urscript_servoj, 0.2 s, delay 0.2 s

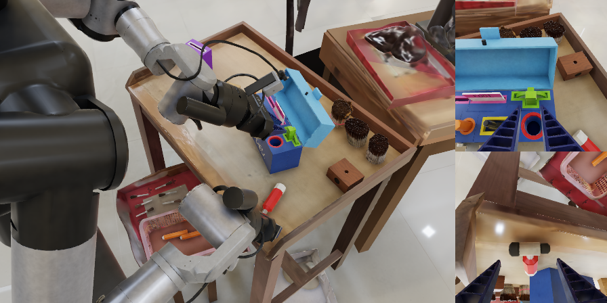R joints 17 -18 2 -125 -25 63 77, 308 -232 41, 48 16 -86, -32 95 0, 71. L joints -74 18 -84 -87 11 65 1, 477 -116 136, 75 -28 -60, -35 -94 1, 27. Camera -23 -537 853, 39 48 -79, 78 -63 0
servoj([0.2896, -0.3186, 0.0399, -2.1884, -0.4341, 1.1047, 1.3359]) # right
rq_move(81) # right
servoj([-1.2970, 0.3157, -1.4640, -1.5124, 0.1981, 1.1416, 0.0121]) # left
rq_move(190) # left

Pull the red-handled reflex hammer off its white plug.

servoj([0.2309, -0.3450, 0.0985, -2.0572, -0.4175, 1.0127, 1.3617]) # right
rq_move(178) # right
rq_move(188) # left
